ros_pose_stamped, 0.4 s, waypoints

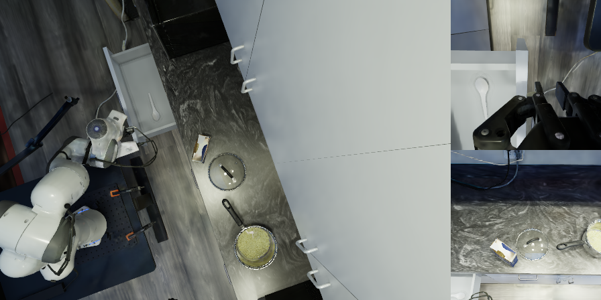R 290 327 -4, -3 6 -100, -100 2 3, 26. Camera 662 19 1404, 2 6 -100, 93 -36 0
pose: {position: {x: 0.2904, y: 0.3274, z: -0.0041}, orientation: {x: -0.699, y: 0.714, z: 0.030, w: 0.009}}
gripper: {position: 0.0255}

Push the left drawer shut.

pose: {position: {x: 0.3051, y: 0.3145, z: -0.0536}, orientation: {x: -0.699, y: 0.711, z: -0.061, w: 0.044}}
gripper: {position: 0.0251}
